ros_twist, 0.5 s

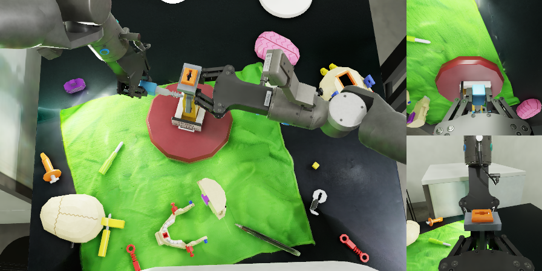R 432 32 156, 26 96 0, 96 -26 0, 16. L 456 119 100, -6 -24 -97, 96 -26 1, 19. Camera 105 19 891, 30 -1 -95, -3 -100 0

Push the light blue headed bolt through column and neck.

right_twist: {linear: {x: -0.001, y: 0.000, z: -0.015}, angular: {x: 0.00, y: 0.00, z: 0.00}}
right_gripper: {position: 0.000}
left_twist: {linear: {x: 0.000, y: 0.000, z: 0.000}, angular: {x: 0.00, y: 0.00, z: 0.00}}
left_gripper: {position: 0.000}
